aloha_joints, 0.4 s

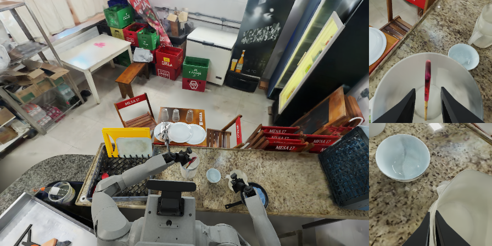R joints 32 -49 -12 108 -17 -27 32, 442 -430 152, 60 31 -74, 59 -79 14, 7. L joints 42 35 -64 -105 51 44 1, 559 -83 278, 38 -67 -64, -87 -50 1, 32. Camera -52 -39 1439, 64 1 -77, 5 -100 3
[0.728, 0.611, -1.110, -1.836, 0.892, 0.776, 0.024, 0.35, 0.558, -0.847, -0.209, 1.881, -0.296, -0.475, 0.552, 0.08]

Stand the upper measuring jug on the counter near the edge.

[0.657, 0.890, -1.022, -2.127, 1.136, 0.840, -0.188, 0.47, 0.592, -0.865, -0.287, 1.952, -0.323, -0.541, 0.579, 0.00]
